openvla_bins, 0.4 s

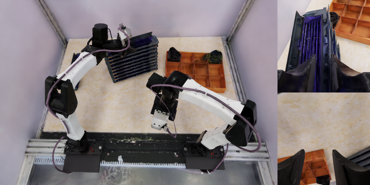R 118 69 834, -7 55 83, -95 -29 11, 50. L -24 -234 922, 91 -21 37, 33 90 -28, 27. Camera 956, -6 -48 -88

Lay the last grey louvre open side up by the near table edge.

128 128 128 128 128 128 146 128 127 126 129 129 127 113
